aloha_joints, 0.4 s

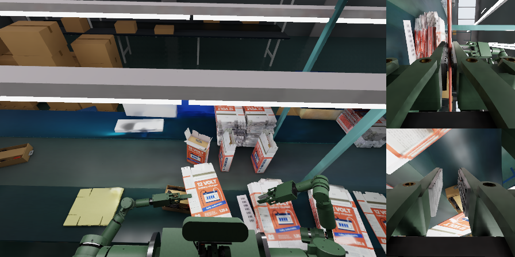R joints 134 -60 79 113 81 -117 -7, 339 -347 268, 8 52 -85, -88 44 19, 19. L joints -81 -76 112 -115 -87 55 -17, 363 70 235, 18 -98 -7, 2 -7 100, 4. Camera -75 57 1292, 69 0 -72, 1 -100 1
[-1.405, -1.327, 1.953, -2.011, -1.515, 0.959, -0.292, 0.05, 2.331, -1.041, 1.371, 1.977, 1.405, -2.043, -0.128, 0.23]

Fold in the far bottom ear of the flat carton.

[-1.140, -1.288, 1.716, -2.258, -1.467, 0.877, -0.356, 0.00, 2.153, -1.258, 1.504, 1.964, 1.370, -1.832, 0.187, 0.25]
